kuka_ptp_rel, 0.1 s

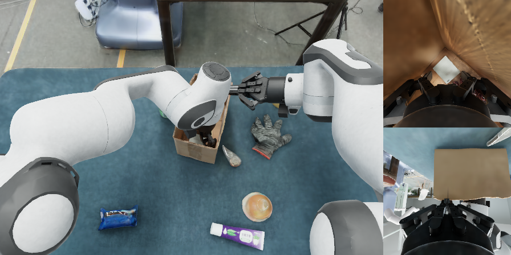R joints 2 35 -8 -102 81 109 2, 676 -111 179, 19 89 -41, -98 20 0, 1. L joints 9 51 -41 -95 37 120 148, 565 -18 31, -17 9 -98, 86 50 -10, 81. Camera 255 -7 871, 39 2 -92, 6 -100 0

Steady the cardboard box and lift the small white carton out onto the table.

R: GRIP(0.3)
L: GRIP(80.9)
